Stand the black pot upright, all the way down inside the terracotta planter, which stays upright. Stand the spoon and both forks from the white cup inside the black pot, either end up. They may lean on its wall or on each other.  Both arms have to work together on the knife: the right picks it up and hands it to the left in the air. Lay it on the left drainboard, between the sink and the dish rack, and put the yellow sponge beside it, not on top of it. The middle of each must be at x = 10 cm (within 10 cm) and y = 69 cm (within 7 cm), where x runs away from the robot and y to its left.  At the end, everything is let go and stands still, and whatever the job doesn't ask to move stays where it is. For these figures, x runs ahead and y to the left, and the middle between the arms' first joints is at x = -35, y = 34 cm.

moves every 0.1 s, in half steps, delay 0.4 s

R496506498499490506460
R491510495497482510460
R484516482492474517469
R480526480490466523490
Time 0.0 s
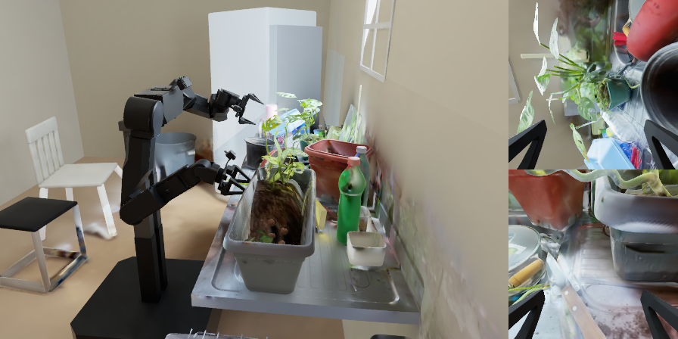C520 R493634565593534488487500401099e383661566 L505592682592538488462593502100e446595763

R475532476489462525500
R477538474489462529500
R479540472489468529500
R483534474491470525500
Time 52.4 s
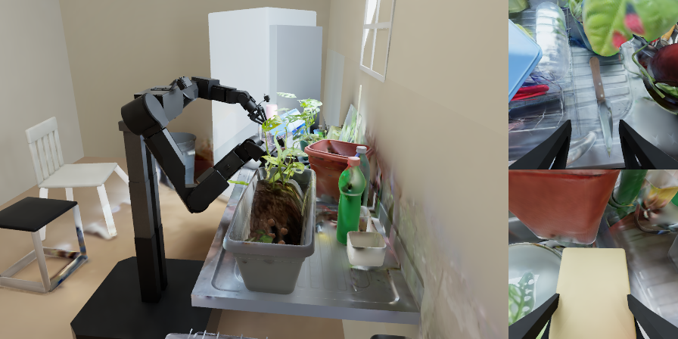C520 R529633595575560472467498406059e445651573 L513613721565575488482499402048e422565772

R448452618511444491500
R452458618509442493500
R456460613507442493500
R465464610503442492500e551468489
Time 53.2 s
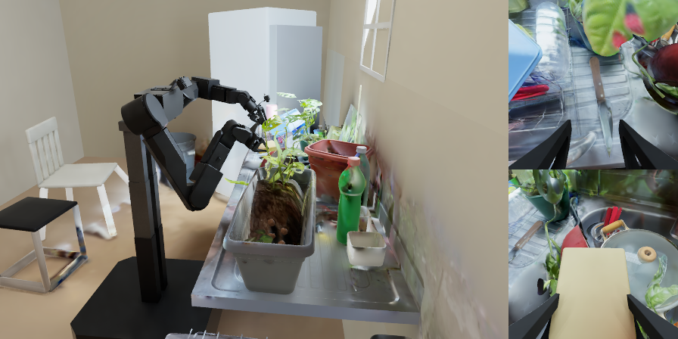C520 R510619643572555542542513410059e446650579 L513613721565575488482499402048e422565772

R511552603486448499500e568438501
R517560601480448498500
R520572598480452502500
R520578594486462503500
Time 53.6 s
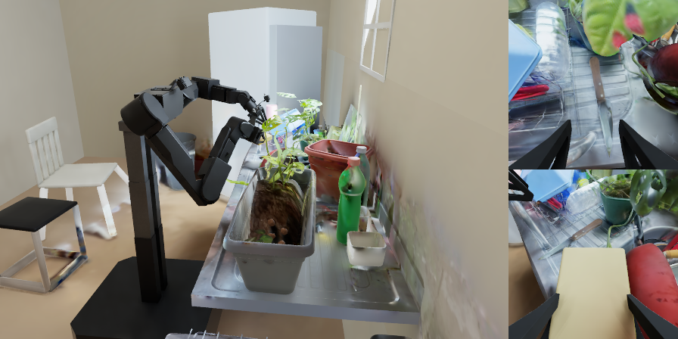C520 R504618666549554569577510437059e457642578 L513613721565575488482499402048e422565772

R515578589490472501500
R514580559492488503500e522470540
R512576541494498501500e513480529
R506556521
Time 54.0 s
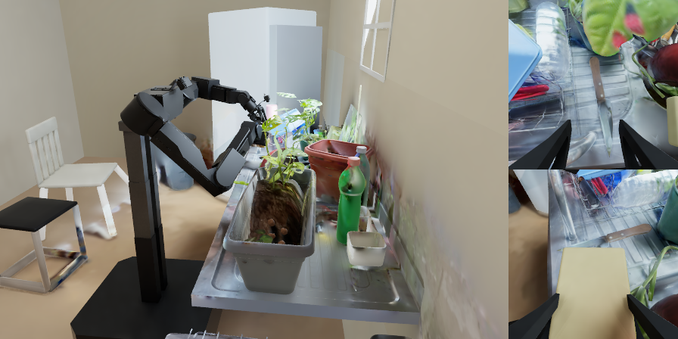C520 R506629685522560577595503470059e469631580 L513613721565575488482499402048e422565772

R500544516
R495534515
R491534513
R489524511e501500506
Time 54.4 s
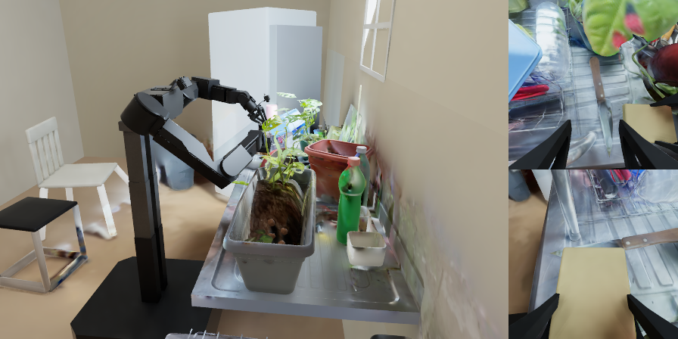C520 R508643696515563577598502478059e473625587 L513613721565575488482499402048e422565772

R487514509e500500504
R489506507
R495498507
R495498507
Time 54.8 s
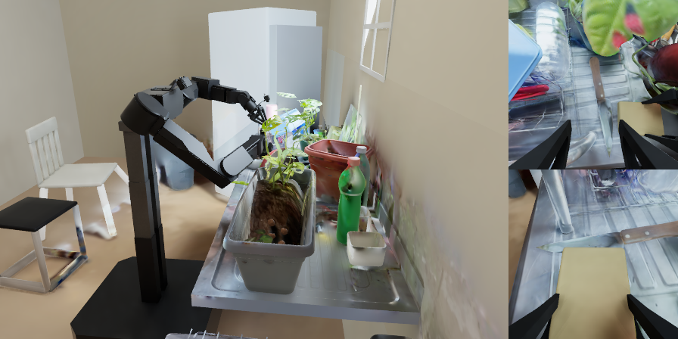C520 R510649696517563576598501478059e473625588 L513613721565575488482499402048e422565772

R495498507
R496498504
R498496504
R498496504
R498498504
R498498504
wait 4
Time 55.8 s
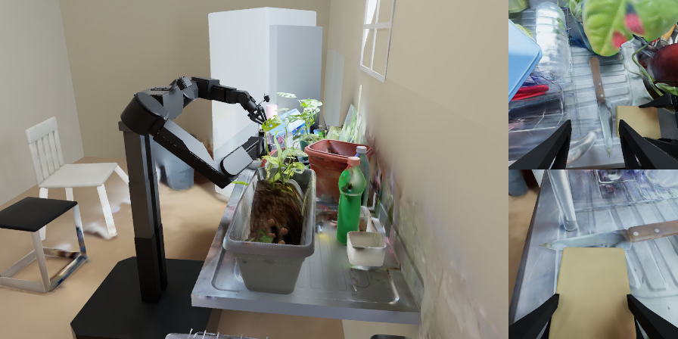C520 R508650697515563576598501479059e473625588 L513613721565575488482499402048e422565772

R500504498500500500490
R500508498
R500508498500500500522
R500510496498500500522
R498508496498500500517
R500508496
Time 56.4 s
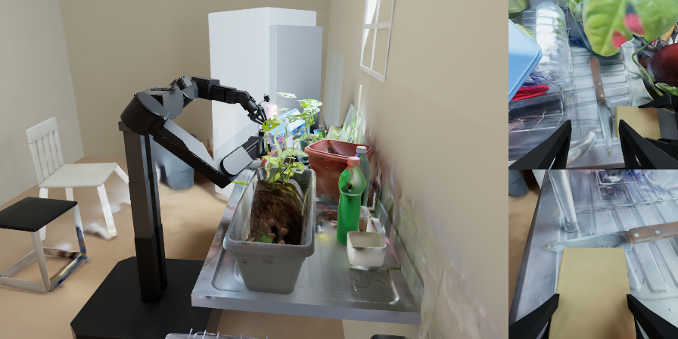C520 R508650698515563576598502479059e473625588 L513613721565575488482499402048e422565772

R500506496
R500506496
R500506498
R497480492
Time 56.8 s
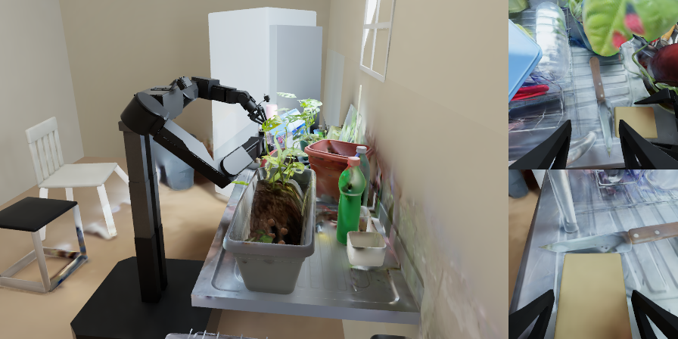C520 R508650698515562577598502479080e473625588 L513613721565575488482499402048e422565772

R493452489
R485418475508506497461
R483402457513512493461e500500446
R474400422517524490474e482522419
R460406404517530488494
R445408397523530488500
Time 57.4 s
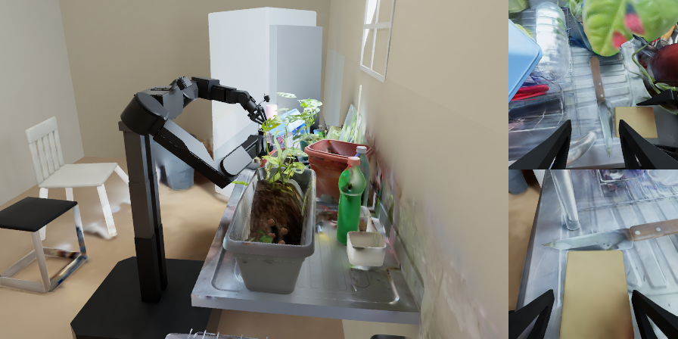C520 R507647696516565575597502477074e473626586 L513613721565575488482499402048e422565772

R443414393521530488500
R453424382519530488500
R459436378517530488500
R466458369513532489500 L507496475502500500478
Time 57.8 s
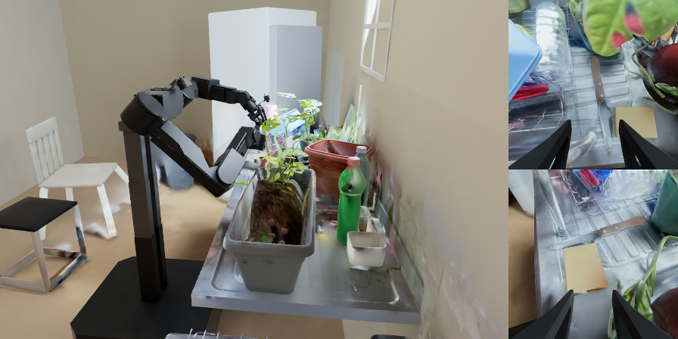C520 R505632680535558573590500457039e469630574 L513613721565575488482499402048e422565772

R466470367511530491500e419534420 L515492450502500502478
R470478364509530491500e411530419 L531480394498506498489
R474478364511532491500 L536474367498506498500
R476480368509530491500 L541474355496506498500
